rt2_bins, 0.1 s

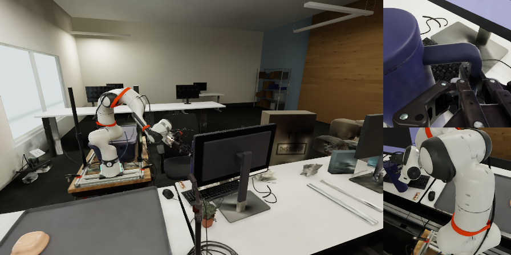R 344 599 265, 52 70 -48, 81 -59 1, 14. Camera 1455 274 813, -92 26 -28, 27 96 0

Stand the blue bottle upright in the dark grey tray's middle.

0 128 128 128 128 128 129 254
